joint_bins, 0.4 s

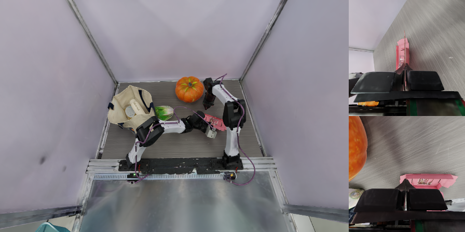R joints 12 122 103 -63 6 35, 407 -213 64, 15 -6 -99, -39 -92 0, 0. L joints -61 122 79 12 23 60, 241 -223 82, 2 -89 -46, -70 32 -64, 1. Camera -170 16 951, 50 2 -87, -1 -100 -3

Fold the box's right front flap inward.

127 132 109 151 128 127 0 128 128 128 128 128 128 0
